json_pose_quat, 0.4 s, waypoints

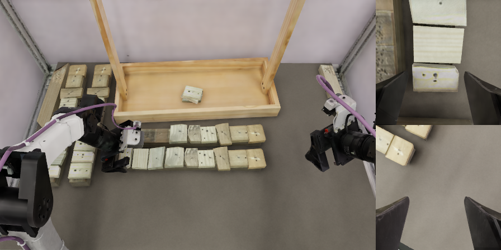R 312 -332 197, 60 35 -72, 51 -86 0, 80. L 346 205 58, 1 -61 -79, -100 -2 1, 84. Camera -20 6 875, 51 1 -86, 1 -100 -1
{"right": {"position": [0.312, -0.332, 0.197], "rotation": [0.099, -0.895, -0.244, -0.360], "gripper": 0.080}, "left": {"position": [0.346, 0.205, 0.058], "rotation": [0.227, 0.678, -0.661, 0.229], "gripper": 0.084}}

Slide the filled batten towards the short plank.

{"right": {"position": [0.312, -0.332, 0.198]}, "left": {"position": [0.347, 0.213, 0.088], "rotation": [0.218, 0.681, -0.661, 0.229], "gripper": 0.085}}
